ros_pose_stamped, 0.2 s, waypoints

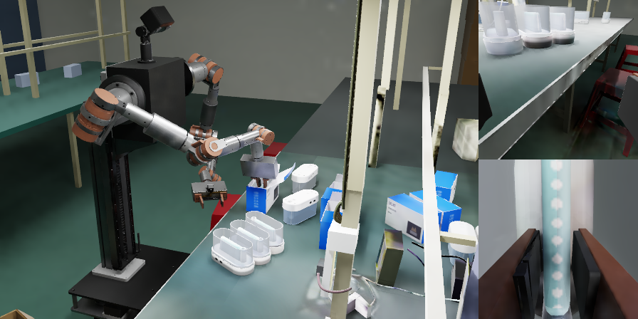R 383 155 90, 4 33 -94, 100 -1 3, 18. L 218 5 46, 51 -85 -12, -85 -52 1, 72. Camera 950 -1674 906, -32 88 -34, 94 34 0
right_pose: {position: {x: 0.3834, y: 0.1552, z: 0.0903}, orientation: {x: -0.699, y: -0.696, z: -0.130, w: 0.105}}
right_gripper: {position: 0.0177}
left_pose: {position: {x: 0.2176, y: 0.0047, z: 0.0459}, orientation: {x: 0.654, y: -0.364, z: 0.576, w: 0.329}}
left_gripper: {position: 0.0720}

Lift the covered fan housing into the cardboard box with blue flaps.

right_pose: {position: {x: 0.3820, y: 0.1553, z: 0.0834}, orientation: {x: -0.699, y: -0.696, z: -0.125, w: 0.105}}
right_gripper: {position: 0.0000}
left_pose: {position: {x: 0.2174, y: 0.0046, z: 0.0461}, orientation: {x: 0.654, y: -0.364, z: 0.576, w: 0.329}}
